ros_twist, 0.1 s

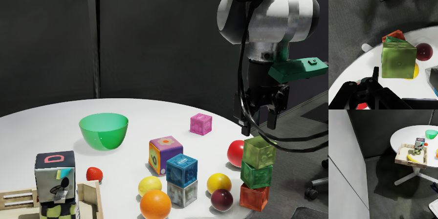R 305 -355 189, 0 1 -100, 47 88 1, 76. Camera 56 496 568, 47 -81 -36, -86 -51 0

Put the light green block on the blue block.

twist: {linear: {x: 0.002, y: -0.003, z: 0.001}, angular: {x: 0.00, y: 0.00, z: 0.00}}
gripper: {position: 0.077}
